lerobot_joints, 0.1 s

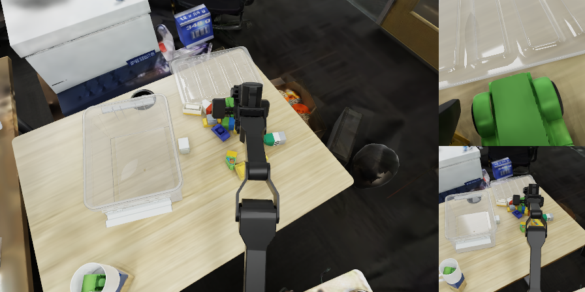R joints -24 154 125 -7 -13 3, 645 -248 32, 81 -12 -58, -26 -95 -17, 85. Camera 152 5 749, 44 -17 -88, -37 -93 0
{"j1.pos": -24.2, "j2.pos": 154.5, "j3.pos": 124.7, "j4.pos": -6.6, "j5.pos": -12.9, "j6.pos": 2.5, "grip.pos": 99}

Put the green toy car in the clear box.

{"j1.pos": -24.0, "j2.pos": 157.9, "j3.pos": 130.3, "j4.pos": -8.5, "j5.pos": -12.8, "j6.pos": 2.9, "grip.pos": 98}
